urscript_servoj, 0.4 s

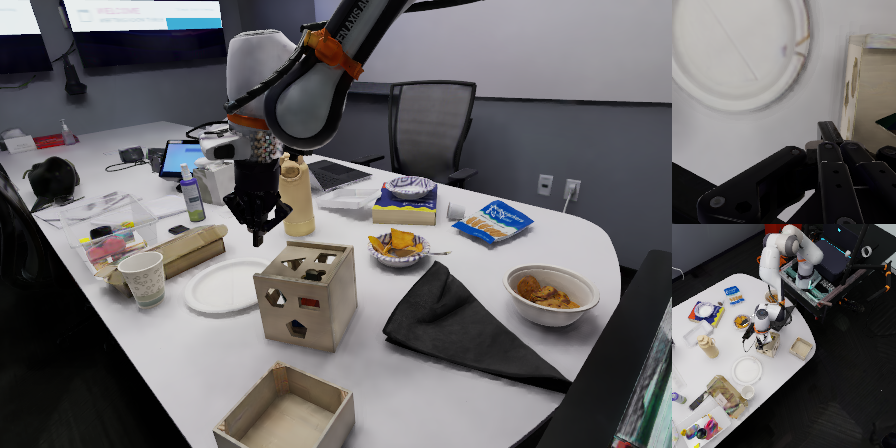R joints -4 39 26 -106 -31 151 -77, 640 246 173, 19 6 -98, -88 -44 -19, 0. Camera 68 550 483, 68 -60 -42, -68 -73 -8
servoj([-0.0698, 0.6744, 0.4530, -1.8579, -0.5329, 2.6295, -1.3387])
rq_move(255)

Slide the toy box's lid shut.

servoj([-0.0777, 0.6605, 0.4671, -1.8497, -0.5137, 2.5908, -1.3547])
rq_move(138)
